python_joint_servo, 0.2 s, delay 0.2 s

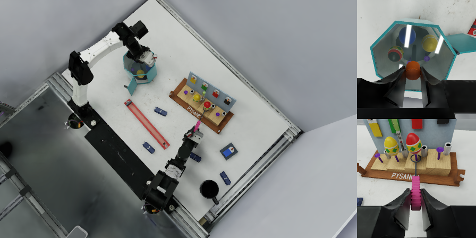R joints 14 88 15 62 -3 6, 360 -195 98, 94 31 -17, 29 -95 -13, 17. L joints -3 116 111 -80 21 74, 398 262 159, 7 -34 -94, -98 -20 0, 28. Camera 116 -321 1487, 15 16 -98, 72 -70 0
right.servo_j([0.251, 1.544, 0.265, 1.090, -0.053, 0.113])
right.gripper.move(0.017)
left.servo_j([-0.048, 2.022, 1.934, -1.388, 0.360, 1.299])
left.gripper.move(0.028)

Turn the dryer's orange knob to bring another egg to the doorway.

right.servo_j([0.252, 1.531, 0.246, 1.085, -0.052, 0.113])
right.gripper.move(0.000)
left.servo_j([-0.043, 2.029, 1.940, -1.392, 0.367, 1.297])
left.gripper.move(0.046)
